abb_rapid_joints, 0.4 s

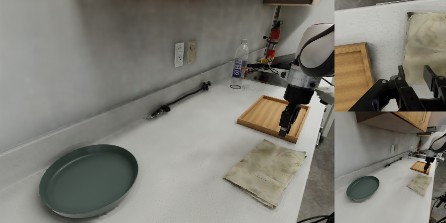R joints -26 8 2 -141 9 148 -26, 438 -179 68, 1 10 -99, 9 99 10, 34. Camera 383 552 440, 55 -70 -45, -78 -63 3
MoveAbsJ [-26.0,8.1,2.1,-141.0,9.4,147.6,-26.2], vmax, fine, tool0;
g_MoveTo 34.0;

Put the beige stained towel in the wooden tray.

MoveAbsJ [-25.9,10.0,2.1,-141.6,10.1,150.2,-25.8], vmax, fine, tool0;
g_MoveTo 33.9;
